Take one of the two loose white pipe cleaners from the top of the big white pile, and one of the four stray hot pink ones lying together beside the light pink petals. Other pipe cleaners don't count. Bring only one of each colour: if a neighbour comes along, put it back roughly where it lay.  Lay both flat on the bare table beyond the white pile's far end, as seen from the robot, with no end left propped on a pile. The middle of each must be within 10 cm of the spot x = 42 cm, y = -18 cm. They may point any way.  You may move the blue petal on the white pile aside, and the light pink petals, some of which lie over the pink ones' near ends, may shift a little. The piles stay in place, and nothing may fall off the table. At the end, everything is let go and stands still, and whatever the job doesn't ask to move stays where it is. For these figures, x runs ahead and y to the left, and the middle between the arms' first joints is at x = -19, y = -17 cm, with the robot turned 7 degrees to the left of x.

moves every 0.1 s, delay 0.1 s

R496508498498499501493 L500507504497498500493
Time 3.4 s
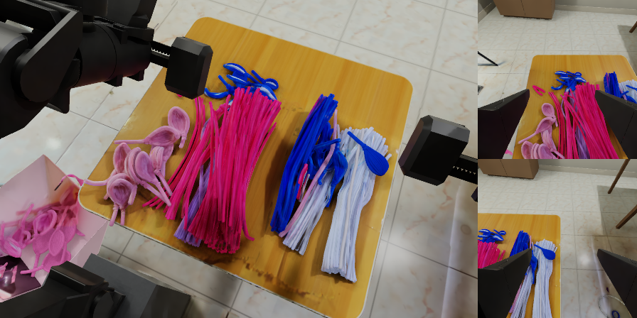C564 R573583294528565571593500463087 L478585335531564570591500459086

R492517495495499502493 L500514509493495500493
R485530492491498503487 L499525517487491501487
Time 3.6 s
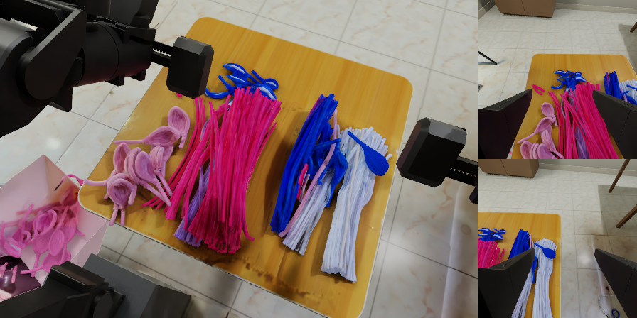C564 R572585294527566570593500464079 L478587336530566568592499460078

R481540489488497504488 L498533522483488501489
R478549486485497505478 L498540526480486501480
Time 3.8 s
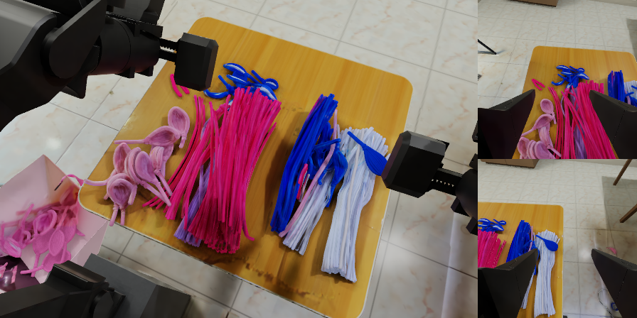C564 R568592292524572565594499466066 L478592340526573563594496467066

R475553485484497505489 L498543527478485501490
R474556484483497505473 L498544529477484502478
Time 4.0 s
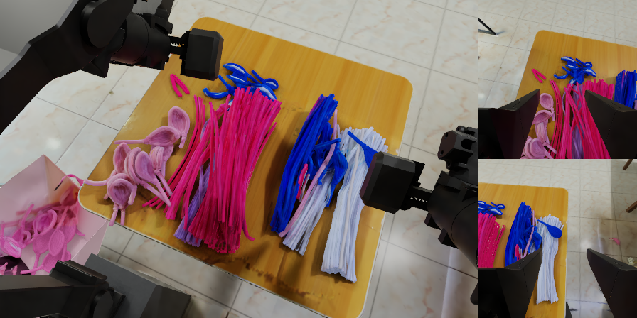C564 R564602289520579558595499468049 L478601345519582554597492477051

R474556484483497506491 L498543529477484502492
R476558486485497505477 L499542526478484501477
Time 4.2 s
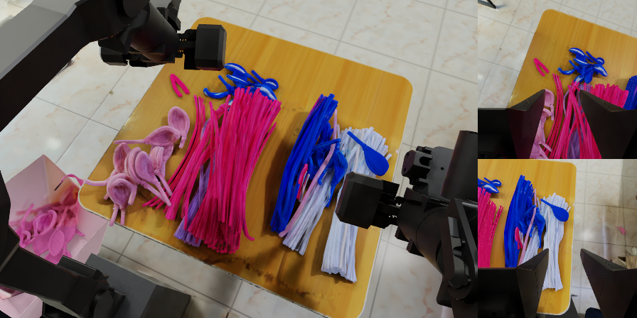C564 R558613285516586548596499471032 L477610350512590541599491490037

R478558488487497505500 L499542524478484501492
R485553492493498502493 L500544521480487502483
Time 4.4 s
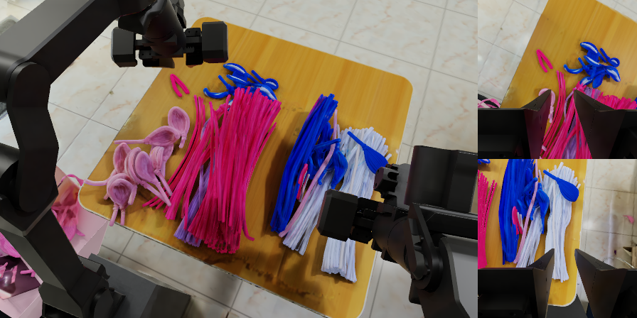C564 R553624282512591539596499473019 L476619355507596528600492503021

R490548495498500501508 L501548519482490502500
R494536498 L502552513487495502494
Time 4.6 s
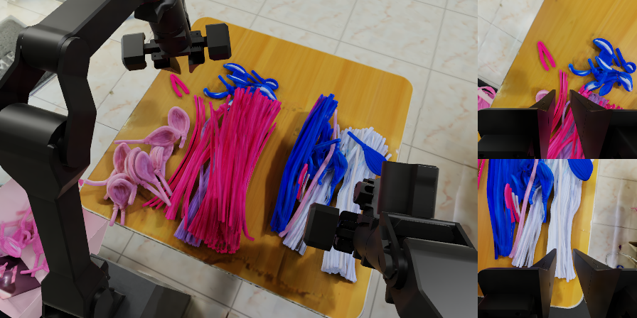C564 R551635280510593536596499474020 L476629359503599515599495513012

R497525499 L503554507491498502500
R499511501 L503543502494500502500
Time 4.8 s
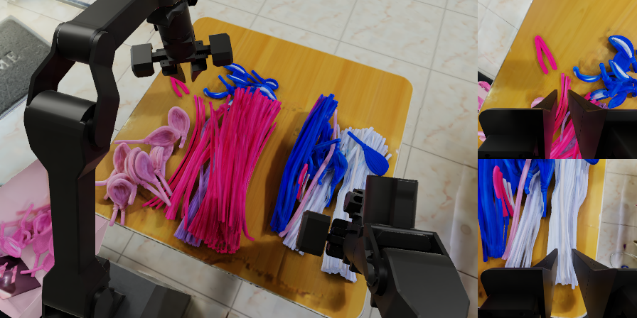C564 R550641280510593536596500473018 L477639361502600506599497516013

R499504500 L502531501496500501500
L501514501
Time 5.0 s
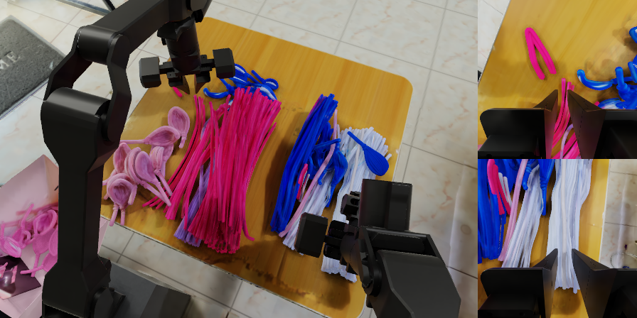C564 R549643280510593536596500473018 L477648361501600502599499516012

L500505501
hold
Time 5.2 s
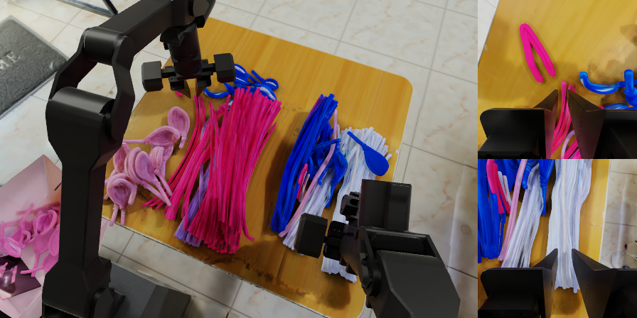C564 R549644279510593535596500473018 L477650361500600501599499516012

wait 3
R501502501500500499494 L500501500
R500504501500500499494 L500502500
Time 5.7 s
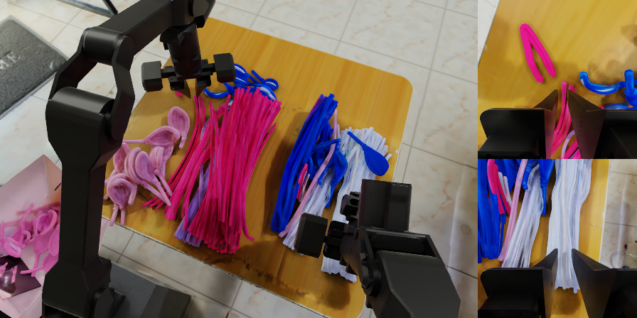C564 R549644280511593536596499473017 L477650361501600501599499516012

R501505501500501500500 L500502499
R501504500 L500503498
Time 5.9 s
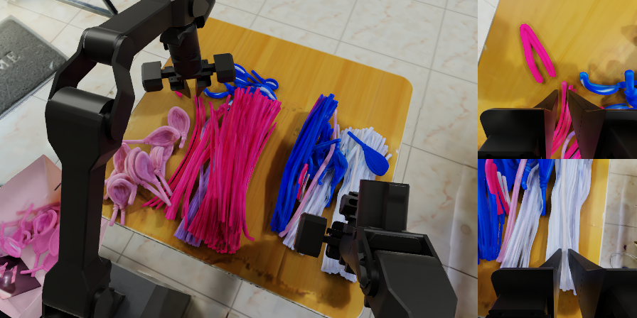C564 R549644280511593536596499473011 L477651361501600501599499516012

R501504500500502500500 L500503499
R500503501 L499503499
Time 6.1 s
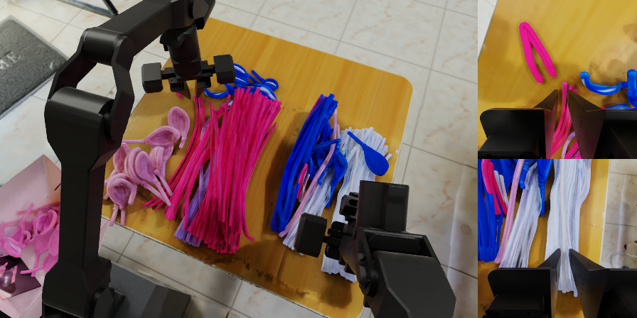C564 R550645280511593536596499472011 L477651361501600501599499516012

R500503500
R500503500
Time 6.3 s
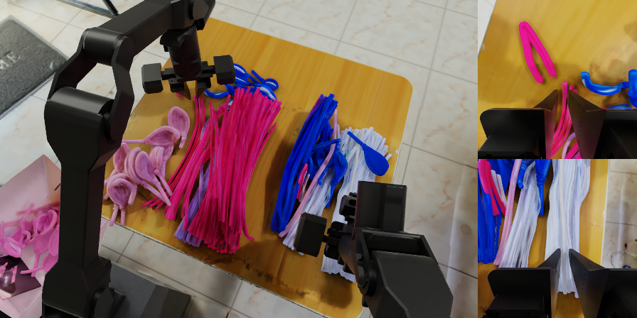C564 R550646280512593536596499471011 L477651361501600501599499516012

R500500500
R500500500
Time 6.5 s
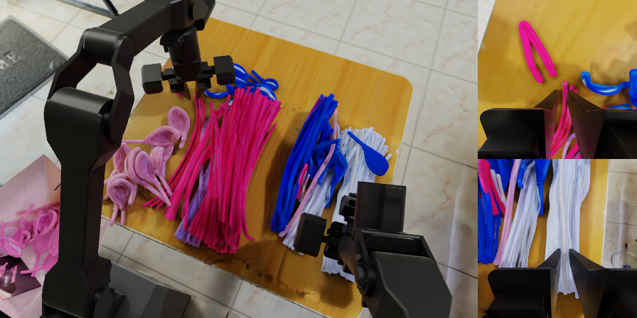C564 R550646280512593536596499471011 L477652361501600501599499516012

R500499500
R500498500
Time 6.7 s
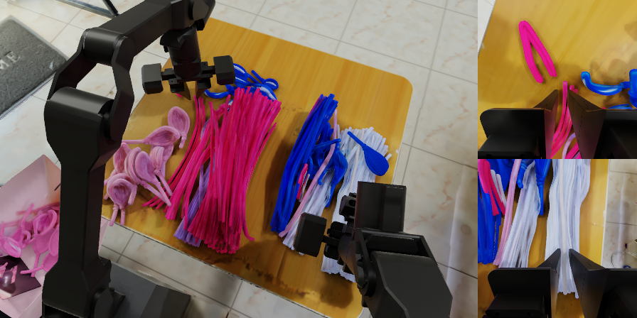C564 R550646280512593536596499471011 L477652361501600501599499516012

hold
hold
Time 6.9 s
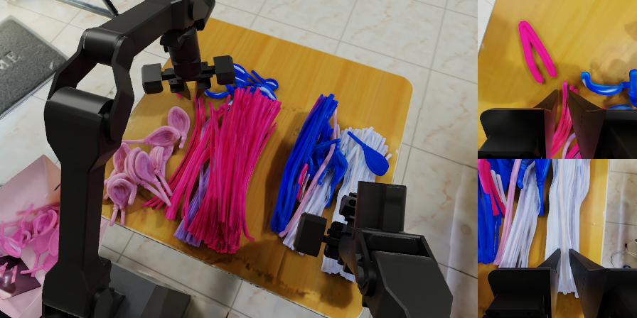C564 R550646280512593536596499471011 L477652361501600501599499516012

hold
hold
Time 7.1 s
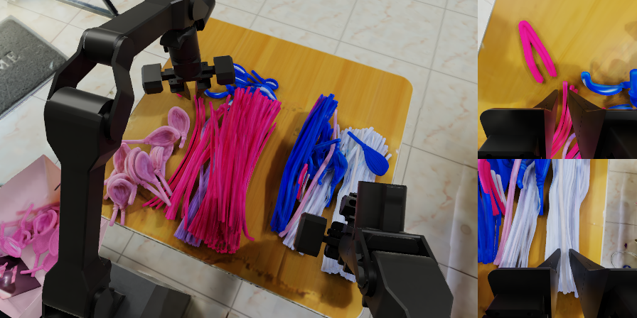C564 R550645280512593536596499471011 L477652361501600501599499516012

hold
L499500501
L499502501
L501503501
L501505500
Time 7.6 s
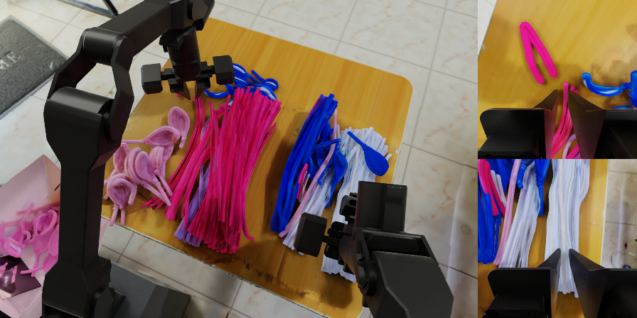C564 R550645280512593536596499471011 L477652361501600501599499516012

L501504500
L501505500
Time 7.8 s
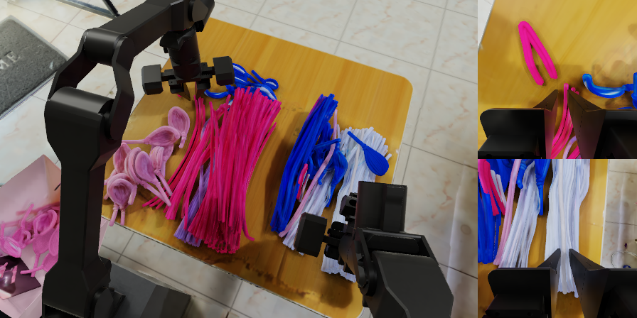C564 R550645280512593536596499471011 L477653361501600501599499516012

L501504500
L501505498
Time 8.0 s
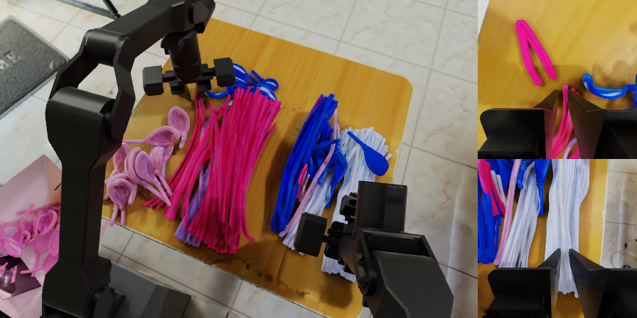C564 R550645280512593536596499471011 L477654361501600501599499516012

L501505498
L501503499
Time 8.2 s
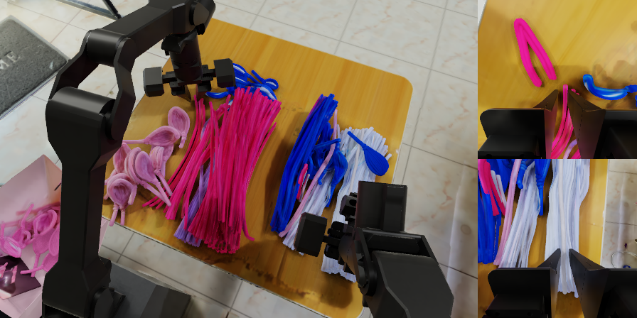C564 R550645280512593536596499471011 L477654361501600502599499516012

L500500500
hold
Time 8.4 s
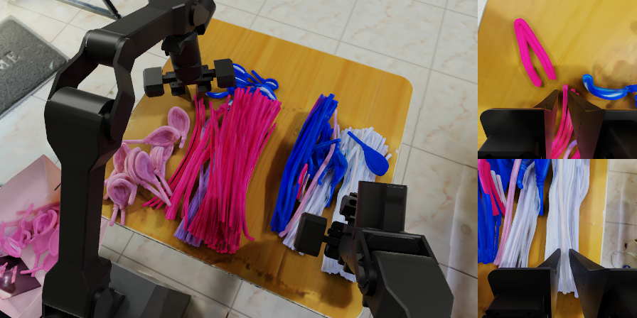C564 R550645280512593536596499471011 L477654361501600502599499516012

hold
hold
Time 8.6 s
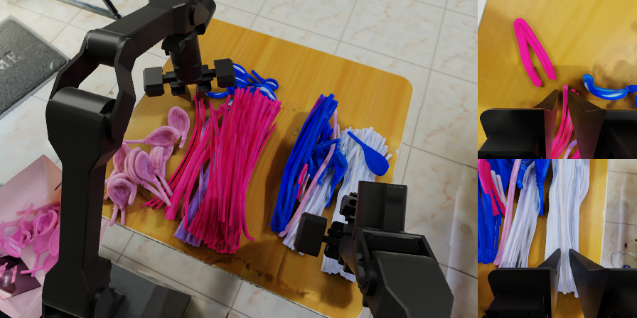C564 R550645280512593536596499471011 L477654361500600501599499516012

hold
R500501499500500500489 L500501500501500500488
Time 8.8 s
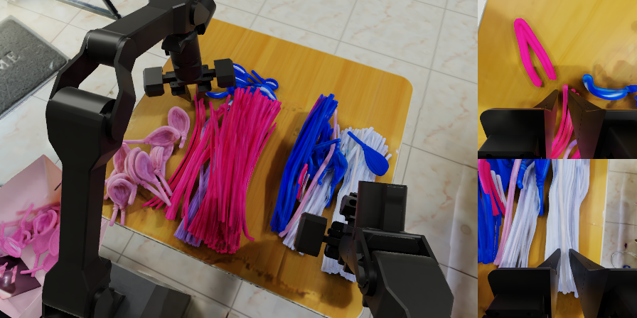C564 R550645280512593536596499471011 L477654361500600501599499516012

R500501499500500500489 L500502500501500500488
L499502499
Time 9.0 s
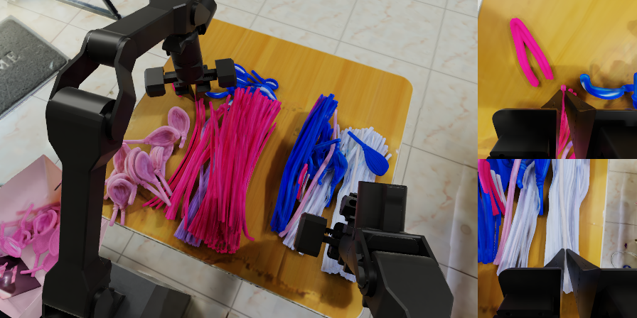C564 R550646280512593536596499471001 L478654361501600502599498516001

hold
R500499500 L499497501504499499500
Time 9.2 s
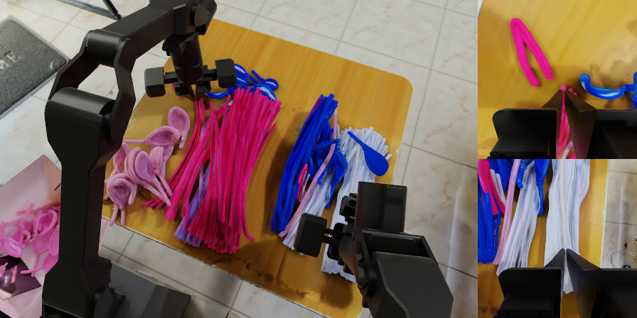C564 R550646280512593536596499471001 L478654361501600502599498516001

R499498498 L499493503508498497499
R497498490 L497491511512495497499
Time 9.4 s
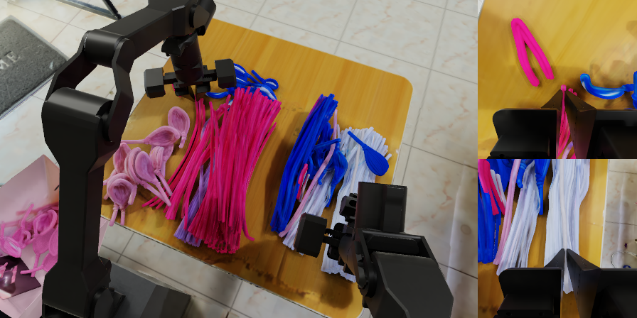C564 R550645280512593536596499471001 L478654361502600505599497516001

R494499482499500500500 L496489519515492497499
R492500477 L492489528515488499499
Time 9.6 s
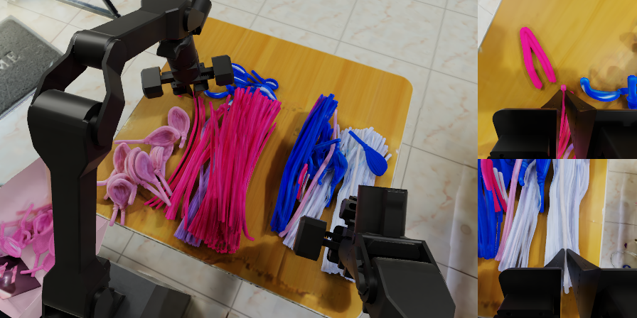C564 R549645277512593536596499471001 L477652364504599514598494520001

R492499476498500501500 L489490533513485502499
R493493479 L487490535511484503499
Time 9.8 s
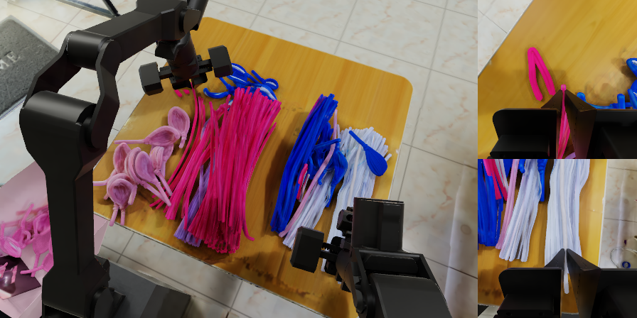C564 R547645273512593535596499471001 L475650369502597524596491528001

R494486484 L486490533510485504499
R497473494 L491479521507490502499
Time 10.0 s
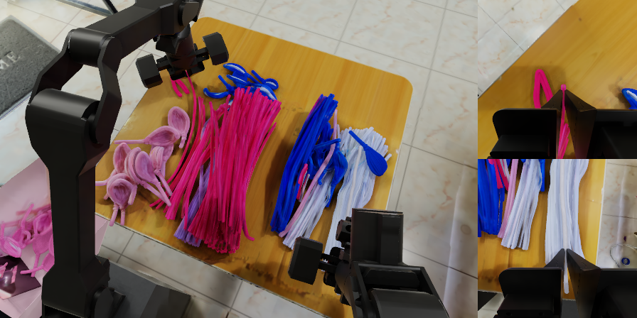C564 R546643269511593534596499471001 L472649376496595531592492537001

R500461502502500499500 L498466510505495501499
R501465505 L505459498504498500499
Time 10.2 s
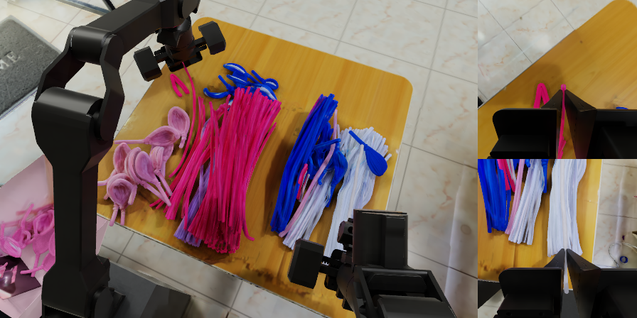C564 R546637268511593534596499471001 L471645380492594534590492543001

R501474504 L508460490
R501487502 L508471489
